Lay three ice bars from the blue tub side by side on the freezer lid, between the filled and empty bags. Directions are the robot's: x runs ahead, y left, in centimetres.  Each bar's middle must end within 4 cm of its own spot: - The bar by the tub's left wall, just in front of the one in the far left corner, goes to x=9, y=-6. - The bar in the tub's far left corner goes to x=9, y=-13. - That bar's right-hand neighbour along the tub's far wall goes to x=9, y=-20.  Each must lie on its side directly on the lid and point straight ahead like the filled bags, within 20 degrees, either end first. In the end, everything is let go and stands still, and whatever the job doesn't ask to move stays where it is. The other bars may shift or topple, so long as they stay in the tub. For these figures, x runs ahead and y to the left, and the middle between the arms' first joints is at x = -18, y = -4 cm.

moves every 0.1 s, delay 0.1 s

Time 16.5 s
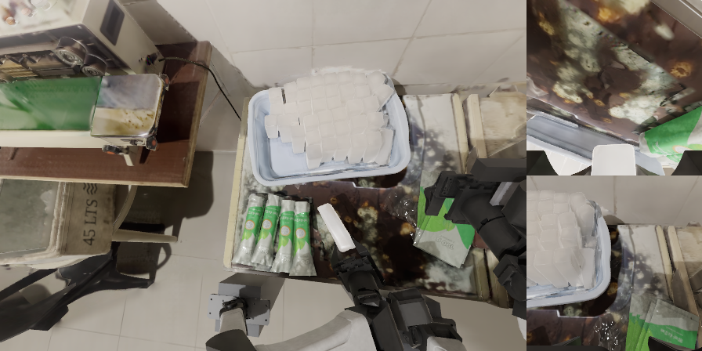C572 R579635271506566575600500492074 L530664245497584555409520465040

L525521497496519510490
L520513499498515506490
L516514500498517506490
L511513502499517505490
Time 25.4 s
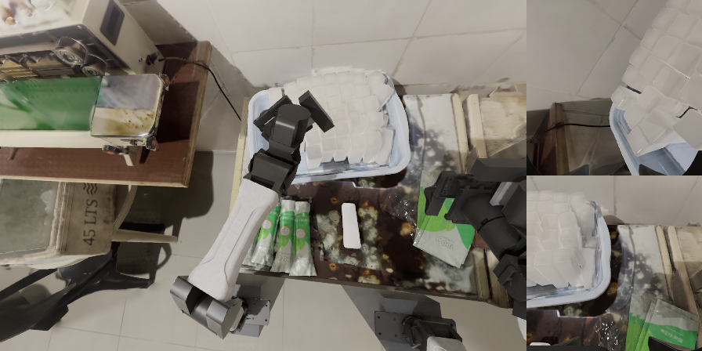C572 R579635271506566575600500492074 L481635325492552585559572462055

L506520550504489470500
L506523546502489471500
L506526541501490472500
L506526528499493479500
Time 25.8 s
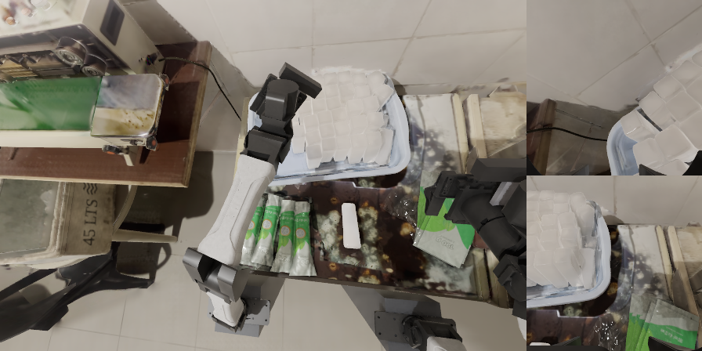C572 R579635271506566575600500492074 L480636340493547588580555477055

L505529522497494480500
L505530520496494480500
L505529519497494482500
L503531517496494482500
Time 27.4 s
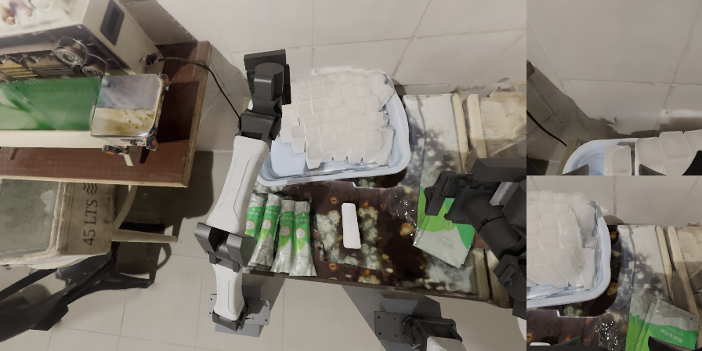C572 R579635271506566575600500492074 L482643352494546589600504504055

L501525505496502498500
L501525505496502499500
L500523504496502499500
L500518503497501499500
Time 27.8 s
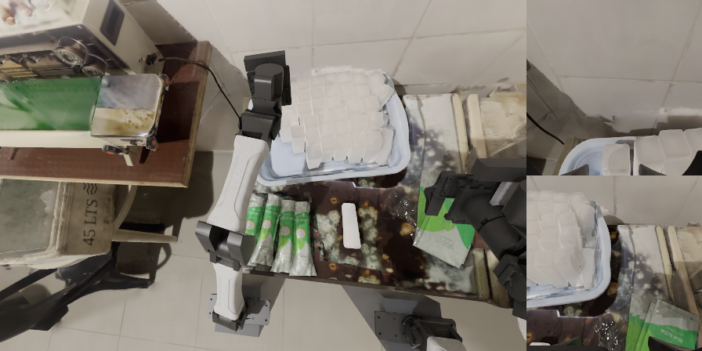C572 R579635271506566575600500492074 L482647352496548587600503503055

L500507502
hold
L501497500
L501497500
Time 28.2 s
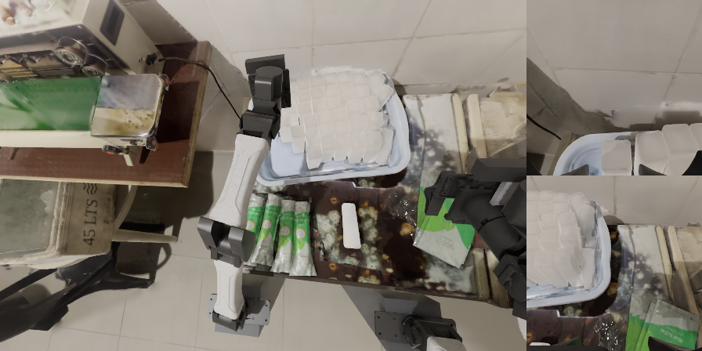C572 R579635271506566575600500492074 L482650353497550587600502503055

L501497500
L501497500
L500497500
L500497500
L501497500
L500497500
L500497500
L500501504
L499505508
L499511512
L499517516
L498515512
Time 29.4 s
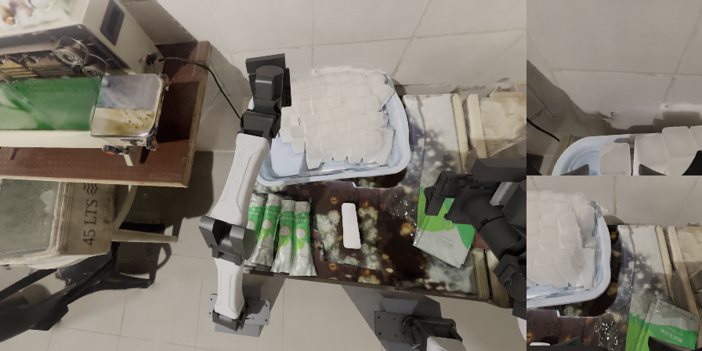C572 R579635271506566575600500492074 L482651355497550587600502503055

L497515512
L496511511
L497507512
L497505510
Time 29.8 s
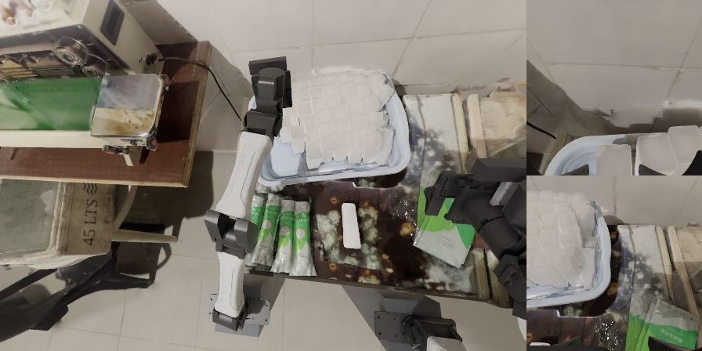C572 R579635271506566575600500492074 L482656357496551586600502503055

L498505509
L498505509
L498506510
L498507510
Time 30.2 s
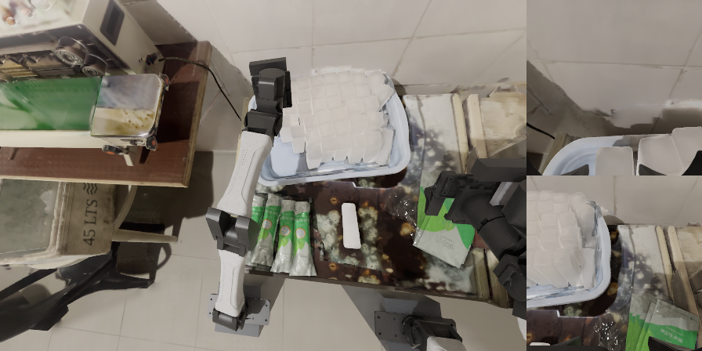C572 R579635271506566575600500492074 L482658358496551586600502503055

L498506510
L498505509
L498502508
L498502506
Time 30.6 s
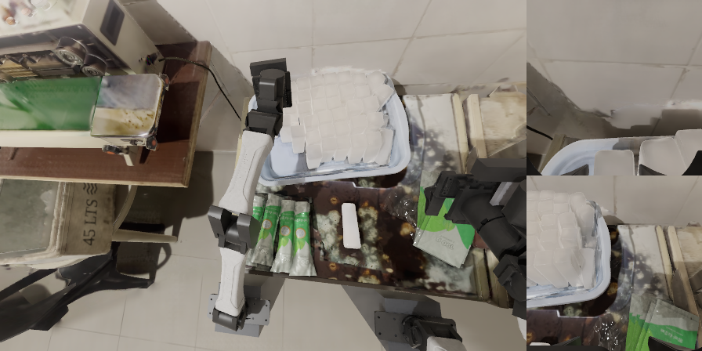C572 R579635271506566575600500492074 L482660359496551586600502503055

L498501506
L498501506
L498501506
L498501506
L498501504
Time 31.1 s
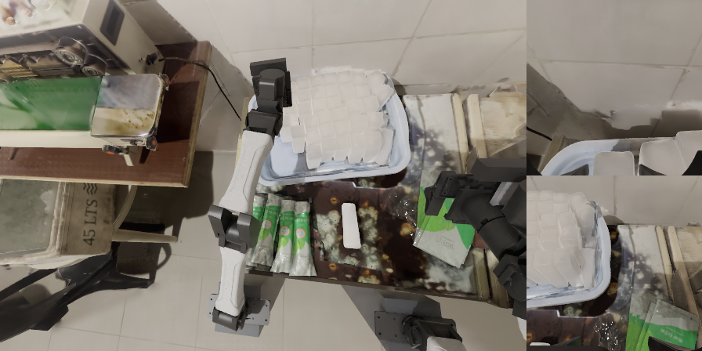C572 R579635271506566575600500492074 L482660360496550586600502503055

L499501502
hold
hold
hold
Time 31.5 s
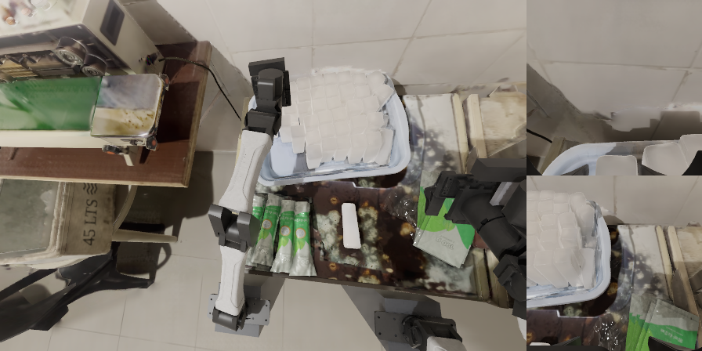C572 R579635271506566575600500492074 L481660360496550587600501503055

hold
hold
hold
L501499500500500501460
L501499500500500501460
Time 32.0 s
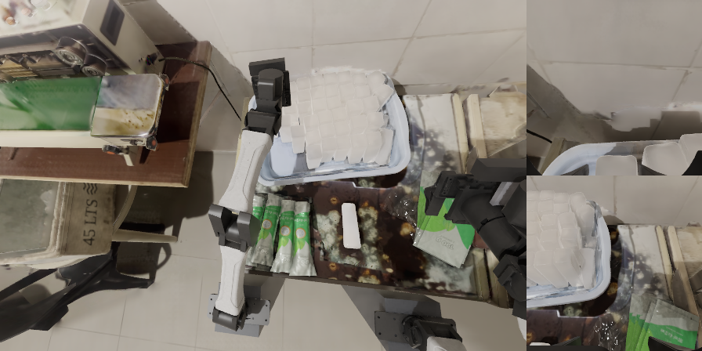C572 R579635271506566575600500492074 L481660361497549587600502503042

L500500500500500501460
L500500498500500500462
L500500498500500500463
L500500498500500500463
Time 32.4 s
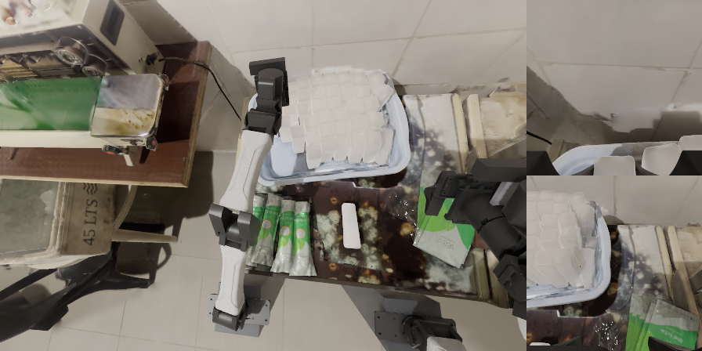C572 R579635271506566575600500492074 L481660361497549587600502503039

L500494499501500501490
L499488499503500501490
L498470499507500501490
L497453500512500501490
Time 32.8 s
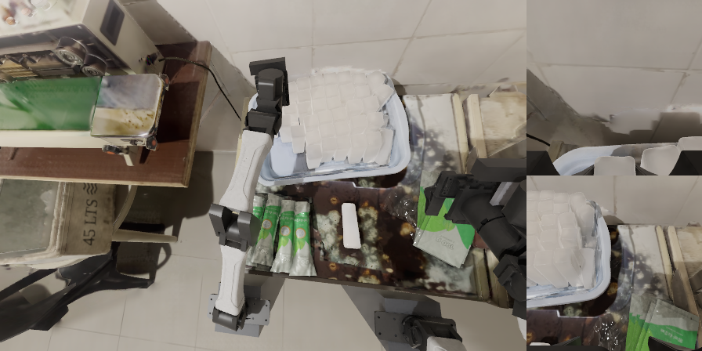C572 R579635271506566575600500492074 L482660361497548588600501502038

L496430499516501505490
L496407499521502508490
L496409501521501506490
L495417502519500503490
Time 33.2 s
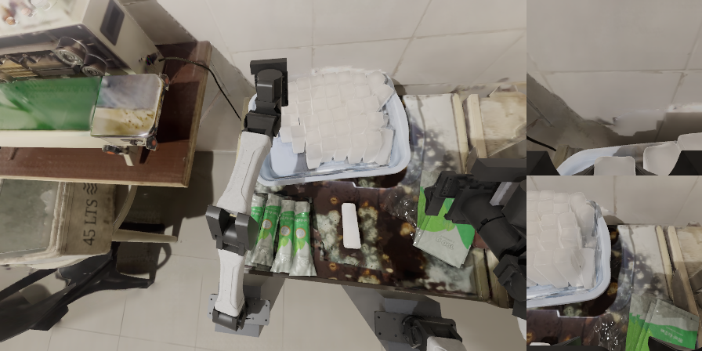C572 R579635271506566575600500492074 L480654361497543590600509499038

L496411500520501507490
L496428499516500506490
L496415497518501511490
L498417497518501508490
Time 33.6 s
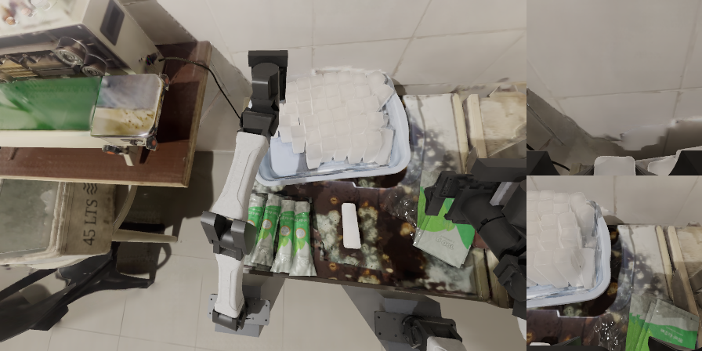C572 R579635271506566575600500492074 L479646362497537593599516497038

L500419496517500505490
L500415493517501509490
L500423493516501507490
L499414491517502513490
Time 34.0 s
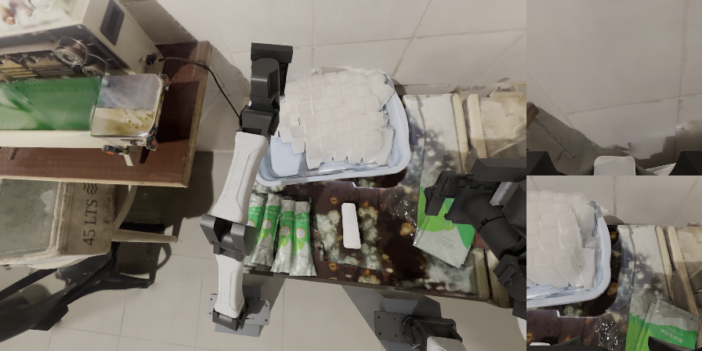C572 R579635271506566575600500492074 L479637363497531595596526495038

L498425490515501509490
L498425486514502514490
L498428481512502518490
L499434474510503523490
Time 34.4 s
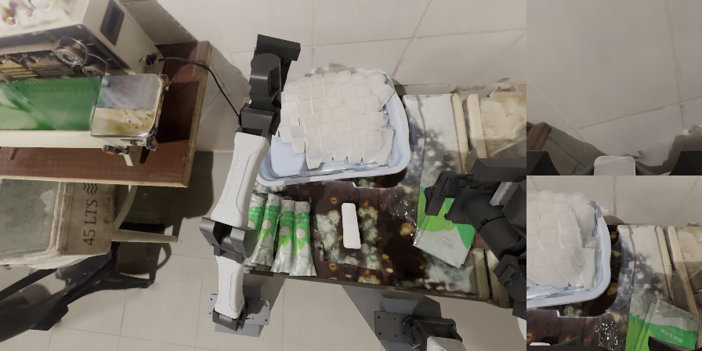C572 R579635271506566575600500492074 L479630362497526596591539492038

L500442467508504526490
L501450460505504526490
L502452458504505526490
L502453455503505524490
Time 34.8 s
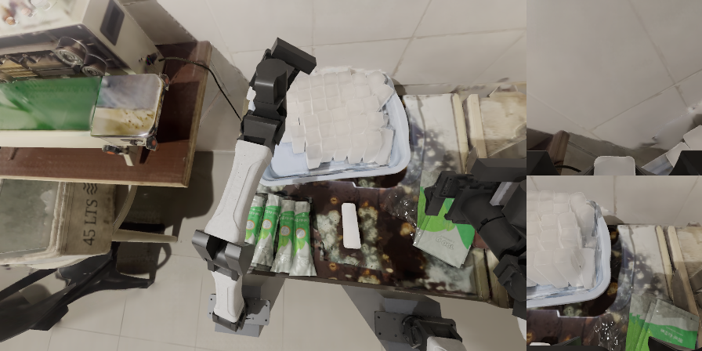C572 R579635271506566575600500492074 L481626352498531595577561482038

L502453451503505523490
L499455459504503517490
L499458458502503517490
L499464456500503517490
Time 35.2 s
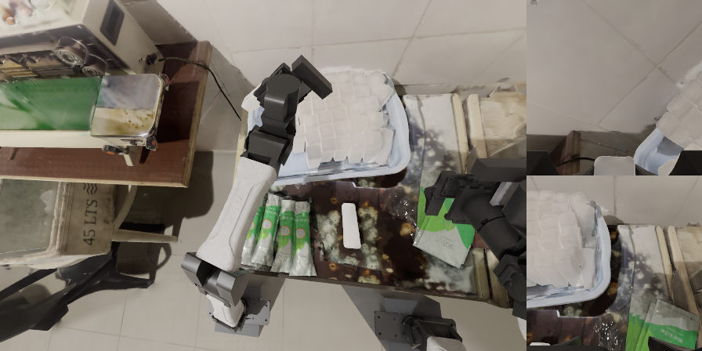C572 R579635271506566575600500492074 L484621341499533594562574474038

L497472458498502516490
L500476453496503517490
L501477451495504519490
L499480454495504517490
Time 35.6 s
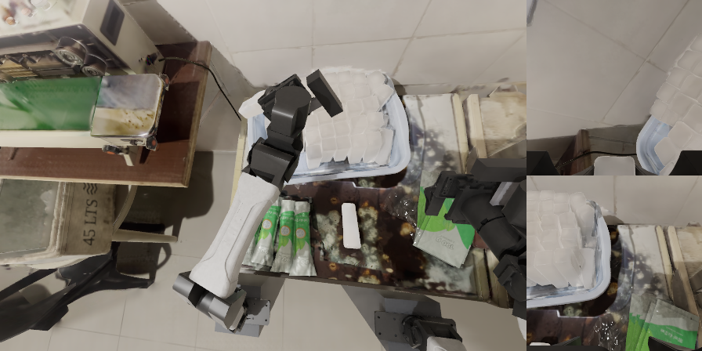C572 R579635271506566575600500492074 L486619330500539592548581466038

L500479452495505518490
L499480451495505518490
L497481455495504517490
L499483452494505518490
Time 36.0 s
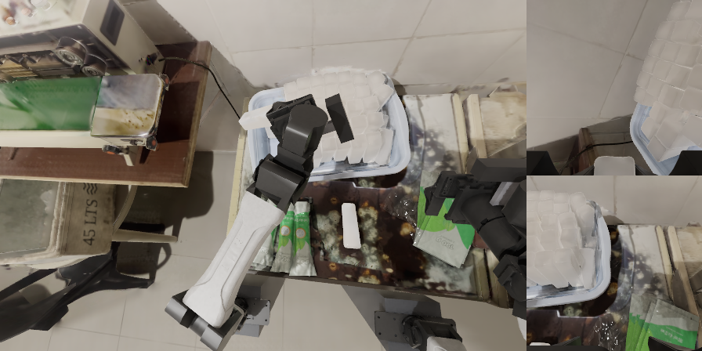C572 R579635271506566575600500492074 L490618320501545589534584457038

L500486451494506519490
L498488453494505518490
L499490452494505518490
L500492452494506518490
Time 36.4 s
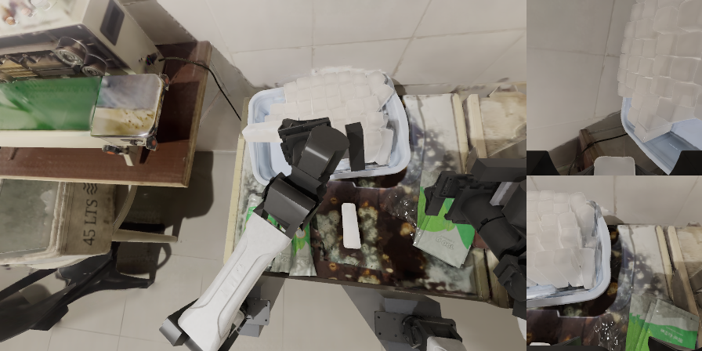C572 R579635271506566575600500492074 L495618307502553585515584447038

L498493455495505517490
L499495453495506517490
L499496453495507518490
L498496455495506517490
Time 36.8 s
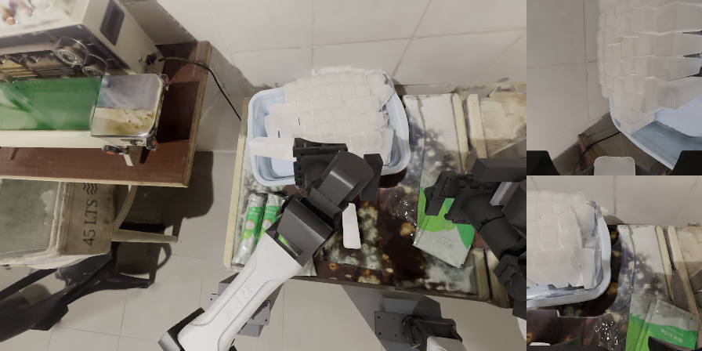C572 R579635271506566575600500492074 L501621295502560580497580440038

L499498455495507517490
L499500455495507517490
L498501456496507517490
L499503456496508517490
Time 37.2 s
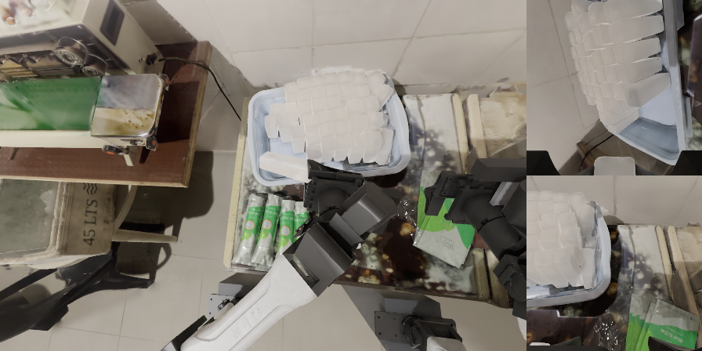C572 R579635271506566575600500492074 L507625283502567575479573435038

L500504458496508516490
L500504459496508516490
L502506461496508515490
L503510463496508515490
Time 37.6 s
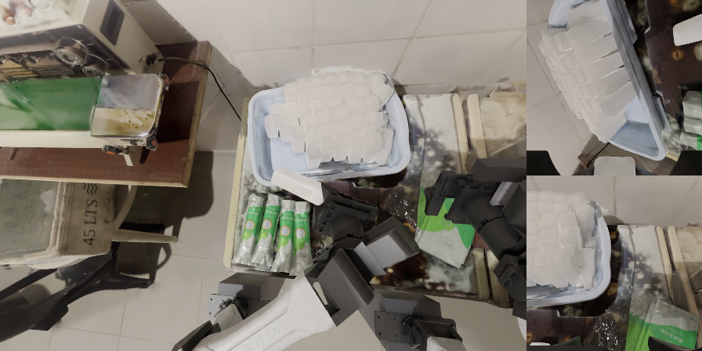C572 R579635271506566575600500492074 L513630271503572569462565434038

L504514465496508515490
L506519467496508516490
L509523469495509516490
L510526472495509516490
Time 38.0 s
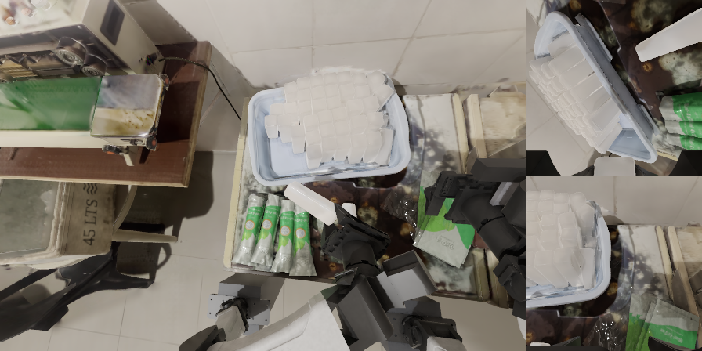C572 R579635271506566575600500492074 L520635260504576565447556437038

L512527474494510516490
L514527474493511515490
L515525476493512515490
L519524477493513514490
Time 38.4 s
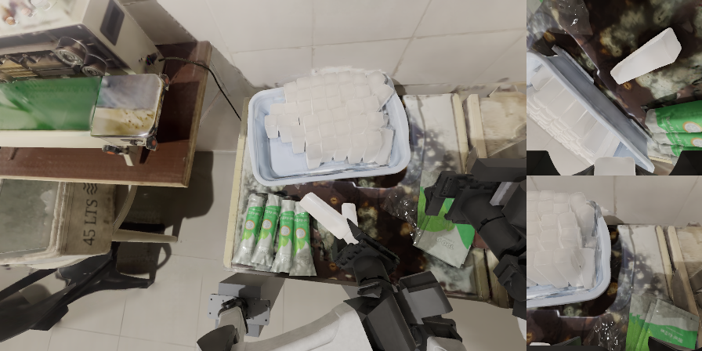C572 R579635271506566575600500492074 L527645252501581559433544440038

L522522479493515513490
L523518482493514511490
L526516484493515510490
L529516485493516510490
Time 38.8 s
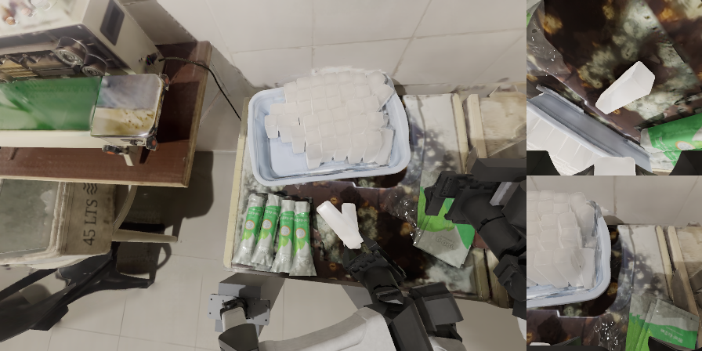C572 R579635271506566575600500492074 L535655247499586551421531447038

L527515486494515510490
L529517487493516510490
L529518488493517510490
L528517491493517510490
